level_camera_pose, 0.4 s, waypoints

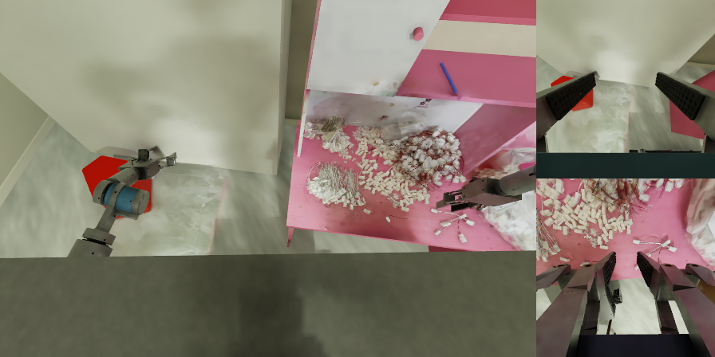R 548 761 289, 4 99 16, 97 0 -23, 36. L -401 782 503, -2 68 73, 100 0 3, 92. Base. Camera 898, -2 89 46, 100 2 0
R637690322504599516597500477036 L400695376498568573600500503092 B500500500

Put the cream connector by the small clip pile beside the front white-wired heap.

R637691322504598517597500477035 L400697376498568573600500503092
